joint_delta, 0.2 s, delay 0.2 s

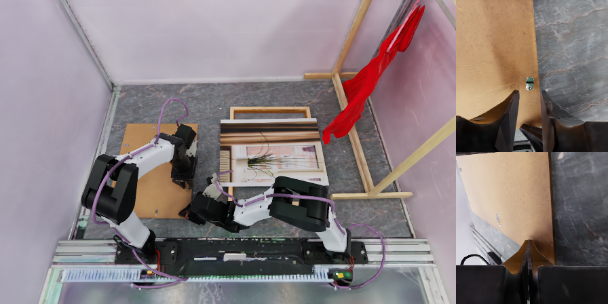R joints 76 119 59 24 17 89, 135 197 15, 45 68 -58, -13 -59 -80, 0. L joints -23 96 56 -45 4 -16, 235 185 26, 6 -10 -99, -12 -99 9, 25. Camera -163 10 952, 50 3 -87, 0 -100 -3

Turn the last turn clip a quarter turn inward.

R501503500484504497500 L501500500512486502501
